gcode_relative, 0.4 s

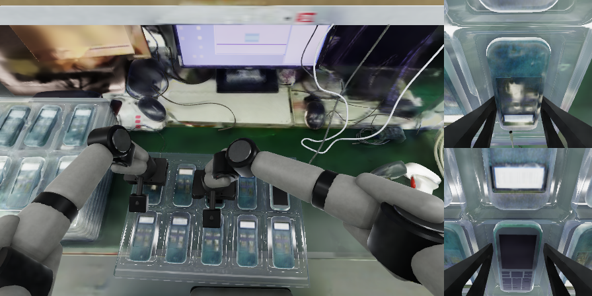R 423 104 17, 0 0 -100, 4 100 0, 64. L 467 282 17, 9 1 -100, 5 100 1, 53. Camera 194 78 700, 48 1 -88, 1 -100 -1

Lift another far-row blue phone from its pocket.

T1 G91 G1 X0.7 Y1.0 Z14.6 A0.5 B0.1 C-0.6 S65.3
T2 G91 G1 X-2.9 Y1.2 Z4.9 A0.3 B4.3 C0.2 S42.7
